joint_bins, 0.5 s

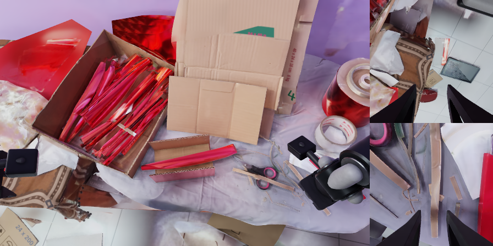R joints -37 43 -55 -90 56 69 4, 395 -223 28, 1 0 -100, 55 -84 1, 29. L joints -54 94 -66 -116 6 25 -59, 336 396 202, 0 0 -100, -97 -24 0, 35. Camera 260 3 664, 42 13 -90, 8 -99 -10

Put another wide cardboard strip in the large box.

129 125 128 133 122 126 124 87 128 128 128 128 128 128 128 103
